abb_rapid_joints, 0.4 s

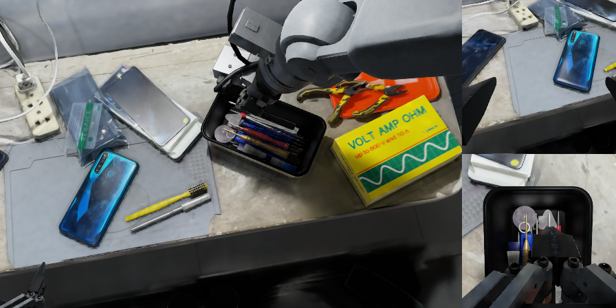R joints -131 -71 67 93 111 -25 -2, 508 -24 87, 19 29 -94, 84 -55 0, 2. L joints 120 -69 -71 -137 -27 29 28, 298 340 148, 79 -20 -58, -25 -97 -1, 98. Camera 117 55 956, 33 -6 -94, -17 -99 0
T_ROB_R: MoveAbsJ [-131.1,-71.2,66.9,93.2,111.2,-24.9,-1.8], vmax, fine, tool0;
T_ROB_R: g_MoveTo 1.9;
T_ROB_L: MoveAbsJ [120.0,-68.8,-70.6,-137.0,-26.7,28.7,28.1], vmax, fine, tool0;
T_ROB_L: g_MoveTo 98.4;

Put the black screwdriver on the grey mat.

T_ROB_R: MoveAbsJ [-131.1,-76.1,67.3,92.8,102.0,-23.2,-9.7], vmax, fine, tool0;
T_ROB_R: g_MoveTo 0.0;
